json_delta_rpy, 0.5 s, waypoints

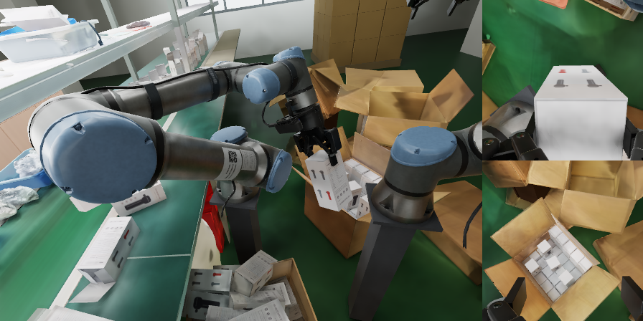R 376 -311 1176, 51 1 -86, 0 -100 -1, 88. L 3 -28 882, -25 -34 -91, 54 73 -42, 70. Camera -566 5 1314, 76 29 -59, 26 -96 -13

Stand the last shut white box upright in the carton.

{"left": {"position": {"x": 154.4, "y": -19.3, "z": -88.3}, "rotation": {"roll": 0.3, "pitch": 0.3, "yaw": -8.2}}}
